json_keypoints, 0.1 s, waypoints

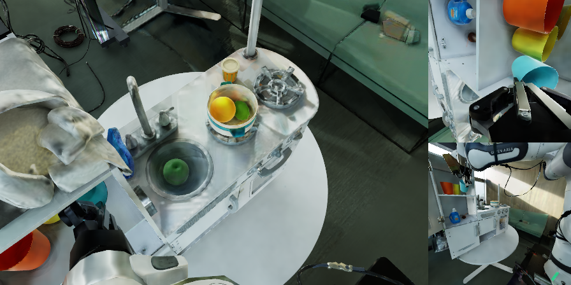R 662 315 683, 74 -15 -66, 67 12 73, 4. Camera 442 263 1177, 35 -29 -89, -64 -77 0
{"arm": {"points": [572.8, 333.6, 761.5, 653.5, 314.0, 674.1, 669.6, 316.9, 691.5]}}

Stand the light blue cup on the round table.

{"arm": {"points": [515.9, 329.3, 760.6, 598.5, 309.0, 675.3, 612.0, 311.2, 690.3]}}
